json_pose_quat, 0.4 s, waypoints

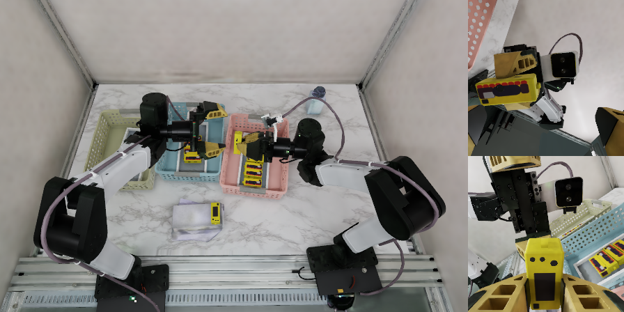R 294 -31 214, 22 98 -3, 81 -20 -55, 24. L 316 14 254, 0 -99 -12, 43 -11 90, 93. Camera -118 41 856, 50 -7 -86, -11 -99 1
{"right": {"position": [0.294, -0.031, 0.214], "rotation": [0.574, -0.667, -0.267, -0.394], "gripper": 0.024}, "left": {"position": [0.316, 0.014, 0.254], "rotation": [0.648, 0.729, 0.164, -0.148], "gripper": 0.093}}

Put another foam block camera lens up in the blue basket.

{"right": {"position": [0.280, -0.031, 0.249], "rotation": [0.590, -0.605, -0.315, -0.433], "gripper": 0.017}, "left": {"position": [0.310, 0.009, 0.251], "rotation": [0.645, 0.727, 0.164, -0.168]}}
